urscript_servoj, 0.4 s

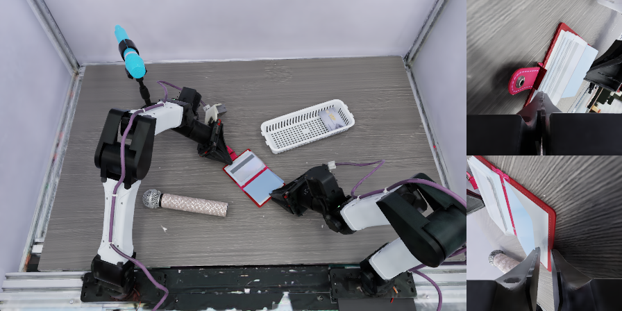R joints 33 87 15 31 -5 85, 238 -86 15, 58 49 -65, -50 -42 -76, 11. L joints -18 132 89 -36 51 -13, 351 44 19, -14 -78 -61, -10 -60 79, 0. Camera -166 14 960, 49 2 -87, -1 -100 -2
servoj([0.5710, 1.5242, 0.2642, 0.5456, -0.0942, 1.4893]) # right
rq_move(225) # right
servoj([-0.3202, 2.3053, 1.5462, -0.6285, 0.8972, -0.2349]) # left
rq_move(255) # left

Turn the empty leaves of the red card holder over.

servoj([0.5761, 1.5187, 0.2725, 0.5129, -0.0830, 1.4946]) # right
rq_move(221) # right
servoj([-0.3331, 2.3048, 1.5224, -0.6102, 0.8947, -0.2561]) # left
